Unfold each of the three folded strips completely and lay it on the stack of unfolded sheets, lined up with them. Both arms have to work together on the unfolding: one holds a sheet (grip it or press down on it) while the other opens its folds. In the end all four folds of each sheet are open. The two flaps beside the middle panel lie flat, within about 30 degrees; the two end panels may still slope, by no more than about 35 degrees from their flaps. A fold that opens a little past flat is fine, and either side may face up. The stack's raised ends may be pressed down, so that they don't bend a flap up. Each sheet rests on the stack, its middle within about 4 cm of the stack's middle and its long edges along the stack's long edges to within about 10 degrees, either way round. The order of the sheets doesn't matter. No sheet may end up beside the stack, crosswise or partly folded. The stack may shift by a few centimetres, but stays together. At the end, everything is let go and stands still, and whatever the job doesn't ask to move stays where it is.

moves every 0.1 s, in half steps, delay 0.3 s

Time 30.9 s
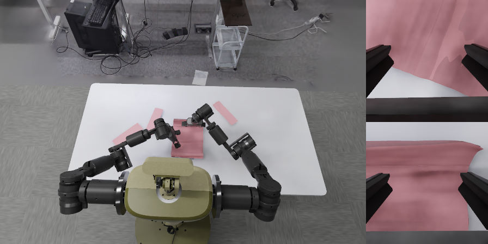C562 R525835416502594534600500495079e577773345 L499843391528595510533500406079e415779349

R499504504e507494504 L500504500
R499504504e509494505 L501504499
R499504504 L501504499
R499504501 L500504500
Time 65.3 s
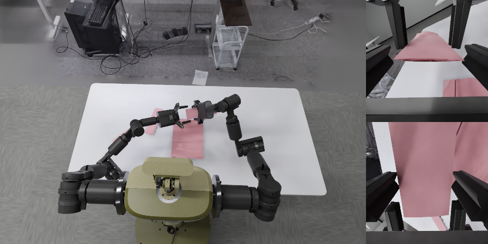C562 R524795418467586539518546413066e584771348 L519792416592521533520547414079e396794335

L504500501
Le489494509
L500500500500500500495e486494509
L499500501500500500495
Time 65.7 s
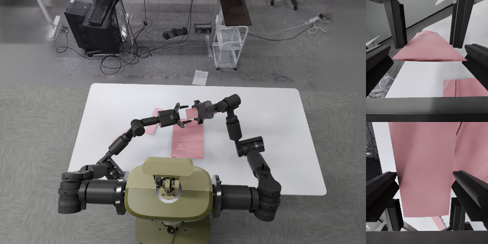C562 R524795418467586539518546413066e584771348 L520793416592521533520547414079e397794336

L500500500500500500495
L500500500500500500495
L500500500500500500495
L500500500500500500495
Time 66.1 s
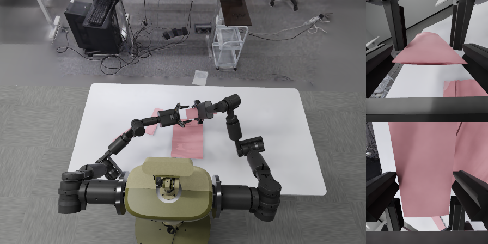C562 R524795418467586539518546413066e584771348 L521792416592521533520547414074e396793337

L500500500500500500495
L500500500500500500495
L500500500500500500495
L500500500500500500495
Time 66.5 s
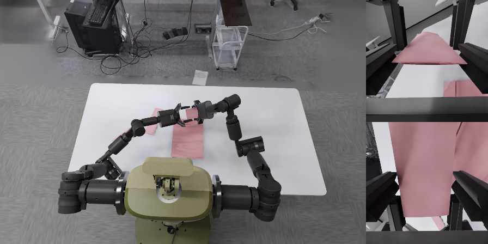C562 R524795418467586539518546413066e584771348 L521792416592521533520547414069e396793337

L500500500500500500495
L500500500500500500495
L500500500500500500495
L500500500500500500495
